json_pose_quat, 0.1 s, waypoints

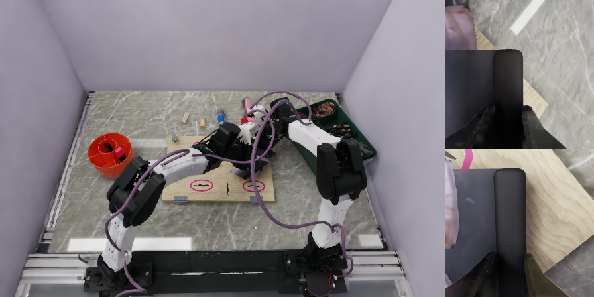R 423 -192 66, 40 40 -82, 70 -71 0, 20. L 307 -150 117, 18 -84 -51, -67 -49 56, 20. Camera -152 30 972, 53 -7 -85, -8 -100 3
{"right": {"position": [0.423, -0.192, 0.066], "rotation": [0.113, -0.884, -0.360, -0.274], "gripper": 0.020}, "left": {"position": [0.307, -0.150, 0.117], "rotation": [0.423, 0.825, -0.276, 0.253], "gripper": 0.020}}

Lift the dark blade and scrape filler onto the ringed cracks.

{"right": {"position": [0.420, -0.190, 0.055], "rotation": [0.126, -0.882, -0.365, -0.271], "gripper": 0.000}, "left": {"position": [0.312, -0.158, 0.135], "rotation": [0.452, 0.798, -0.290, 0.274], "gripper": 0.000}}
